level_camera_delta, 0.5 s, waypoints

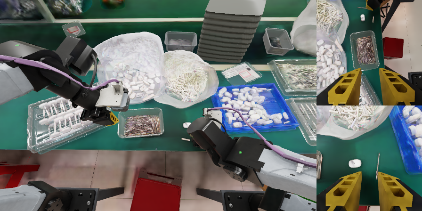R 153 505 171, 0 78 63, 100 6 -8, 28. L -136 389 186, 49 87 -5, -7 -1 -100, 34. Camera 546, -1 88 48, 100 2 0

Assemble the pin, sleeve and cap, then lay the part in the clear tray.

R515501499501512491501 L518503494499513495499
